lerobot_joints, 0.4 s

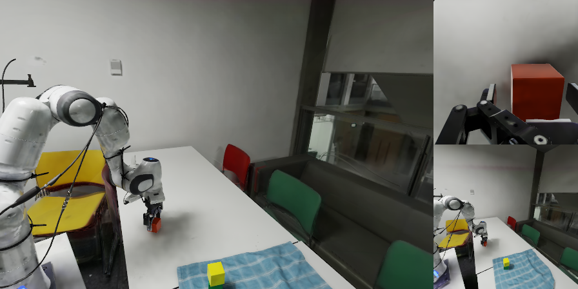R joints 2 25 7 -137 -7 161 69, 488 82 27, 0 1 -100, 81 58 1, 84. Camera 88 -798 749, 63 71 -31, 76 -65 4
{"j1.pos": 1.9, "j2.pos": 24.9, "j3.pos": 6.5, "j4.pos": -136.6, "j5.pos": -6.6, "j6.pos": 161.5, "j7.pos": 69.2, "grip.pos": 96}

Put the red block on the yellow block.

{"j1.pos": 2.2, "j2.pos": 24.4, "j3.pos": 6.4, "j4.pos": -136.8, "j5.pos": -6.8, "j6.pos": 161.1, "j7.pos": 69.4, "grip.pos": 25}
